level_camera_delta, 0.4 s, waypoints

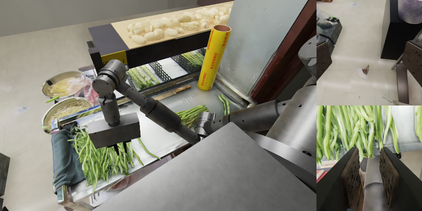R -140 536 250, -3 100 -8, 94 5 32, 21. L -606 676 51, -45 61 66, 83 2 55, 78. Base. Head -32 49. Camera 661, 0 75 66, 100 0 0

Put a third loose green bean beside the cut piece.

R454544475510493498501 L500500500500500500499 B500500501
